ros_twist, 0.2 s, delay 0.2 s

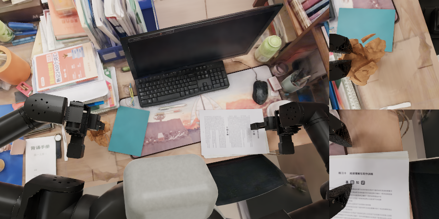R 377 -417 12, 0 3 -100, -20 98 3, 75. L 246 298 154, 0 0 -100, -3 100 0, 9. Camera 154 7 1118, 21 3 -98, 16 -99 0

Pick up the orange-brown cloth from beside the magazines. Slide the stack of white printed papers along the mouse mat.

right_twist: {linear: {x: -0.010, y: 0.081, z: 0.007}, angular: {x: 0.24, y: 0.08, z: 0.06}}
right_gripper: {position: 0.074}
left_twist: {linear: {x: 0.000, y: 0.000, z: 0.000}, angular: {x: 0.00, y: 0.00, z: 0.00}}
left_gripper: {position: 0.000}
